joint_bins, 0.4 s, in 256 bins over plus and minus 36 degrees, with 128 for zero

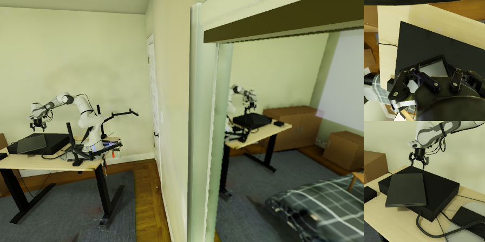R joints 143 42 33 -86 -23 129 -105, 736 -128 145, 15 5 -99, -94 -29 -16, 84. Camera -1005 1660 999, 3 -93 -37, -100 -3 0

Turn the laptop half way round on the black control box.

138 120 130 116 127 126 144 255
